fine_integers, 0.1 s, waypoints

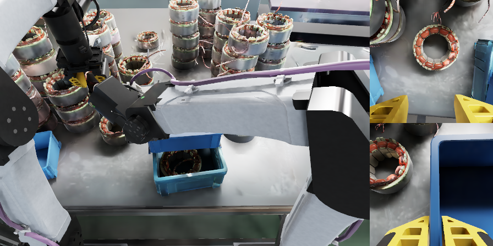R 285 83 151, 68 10 -73, 13 -99 -1, 7. L 368 225 236, 17 1 -99, 13 -99 1, 39. Camera -77 -14 556, 68 0 -74, -1 -100 -1
28524,8325,15090,-28604,-1847,-11316,689,36799,22496,23564,-31239,-1985,-2666,3897

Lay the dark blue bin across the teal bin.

27920,7959,15143,-29026,-2017,-10443,0,36817,22495,23570,-31225,-1993,-2717,3816
